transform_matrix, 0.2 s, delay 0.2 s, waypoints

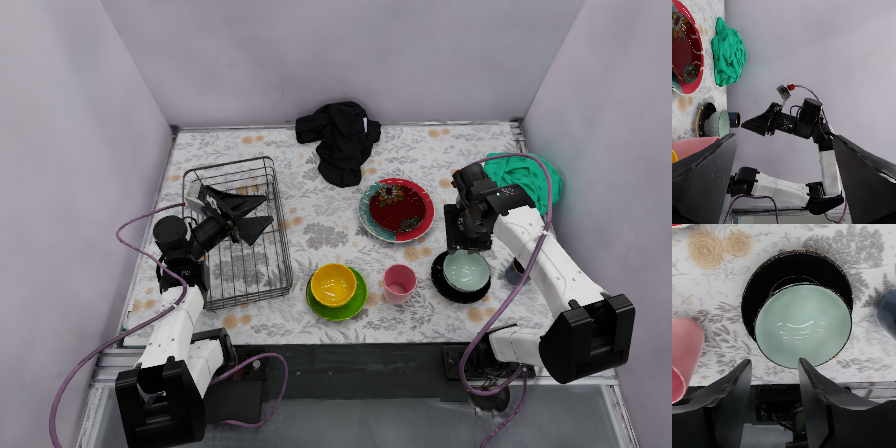R 227 -246 152, 31 -1 -95, 1 -100 1, 38. L 269 191 268, 72 -69 0, 0 0 100, 78. Camera -181 17 960, 51 2 -86, 0 -100 -3
right matrix: 0.952 0.008 0.306 0.227 0.011 -1.000 -0.008 -0.246 0.306 0.011 -0.952 0.152; gripper: 0.038
left matrix: 0.693 0.001 0.721 0.269 0.721 0.002 -0.693 0.191 -0.002 1.000 0.001 0.268; gripper: 0.078

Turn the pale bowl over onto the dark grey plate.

right matrix: 0.957 0.065 0.283 0.231 -0.004 -0.971 0.239 -0.267 0.290 -0.230 -0.929 0.191; gripper: 0.048
left matrix: 0.699 -0.004 0.715 0.269 0.715 0.004 -0.699 0.191 0.000 1.000 0.006 0.268
